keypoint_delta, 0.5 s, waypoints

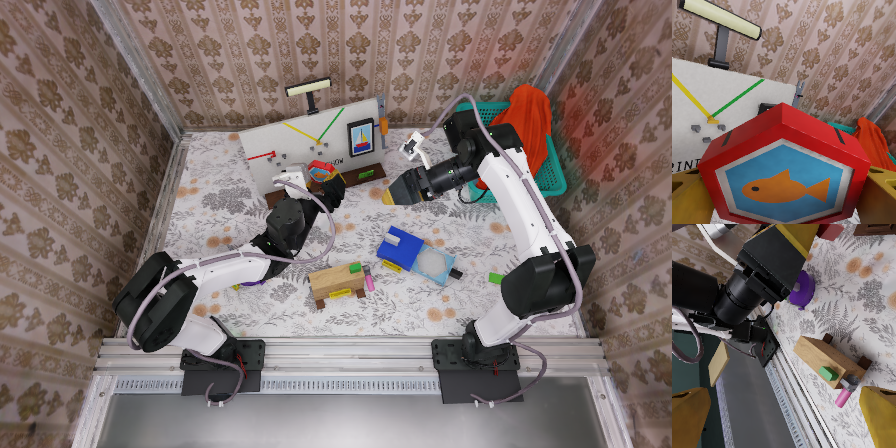R 104 645 426, -85 52 -9, 40 74 54, 86. L -50 693 525, 34 1 94, 84 -45 -30, 72. Camera 949, -2 87 49, 100 3 0

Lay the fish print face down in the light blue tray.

R455460525494449500481488461 L491482467529462454574461488
